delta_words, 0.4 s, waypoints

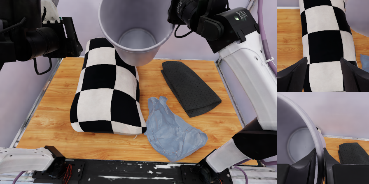R 111 216 513, -14 11 98, 99 9 13, 11. L -214 284 409, 9 40 91, 100 -6 -8, 56. Camera 712, 0 78 62, 100 -1 0

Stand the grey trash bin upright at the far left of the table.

R close 11 L right 83 up 91 away 17 tipaway 19 cw 3 open 1
